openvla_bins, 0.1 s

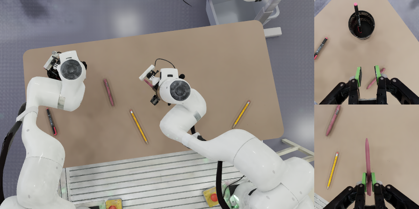R 10 -53 1370, -19 -2 98, 67 -73 12, 9. L -348 -111 1358, -20 1 98, 46 -88 10, 30. Camera 1494, 0 -16 -99

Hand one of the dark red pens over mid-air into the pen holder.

121 129 123 129 127 118 0 138 130 125 123 140 124 95
